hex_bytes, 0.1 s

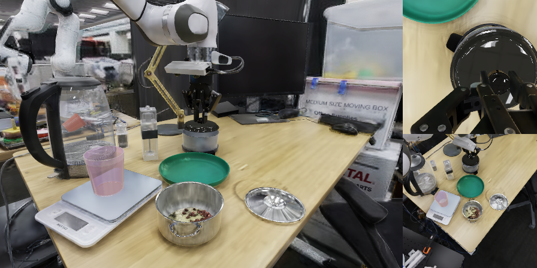R 2 183 694, 0 100 0, -82 0 57, 30. Camera 290, 1 32 95, 100 -3 0

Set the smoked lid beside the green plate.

8007647CA800800800FE9
